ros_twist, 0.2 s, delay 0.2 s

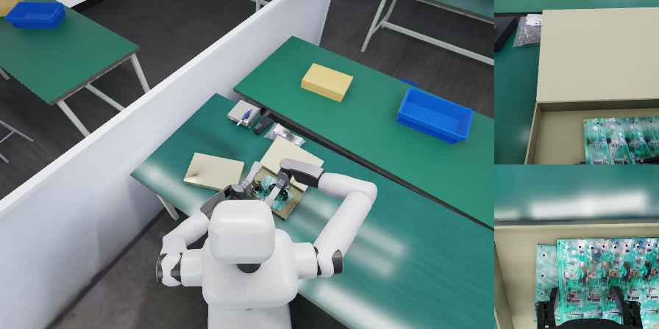R 418 -176 20, 5 5 -100, 65 76 7, 70. L 499 -86 12, 57 -47 -67, -64 -77 -1, 0. Camera -154 14 1256, 53 -3 -85, -5 -100 0

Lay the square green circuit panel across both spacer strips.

right_twist: {linear: {x: 0.004, y: 0.001, z: 0.016}, angular: {x: 0.00, y: 0.00, z: 0.00}}
right_gripper: {position: 0.070}
left_twist: {linear: {x: 0.002, y: 0.001, z: 0.016}, angular: {x: -0.12, y: 0.08, z: 0.00}}
left_gripper: {position: 0.000}
